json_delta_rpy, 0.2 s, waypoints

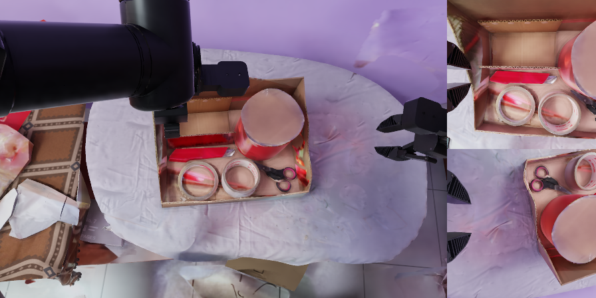R 421 -215 168, 26 30 -92, 96 -20 21, 35. L 448 217 169, -1 0 -100, -100 -8 1, 17. Camera 156 193 850, 34 -10 -94, -4 -99 10

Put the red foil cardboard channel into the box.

{"right": {"position": {"x": -0.2, "y": 0.2, "z": -0.1}}, "left": {"position": {"x": -8.0, "y": 32.4, "z": 38.8}, "rotation": {"roll": -0.2, "pitch": -0.4, "yaw": -0.1}}}
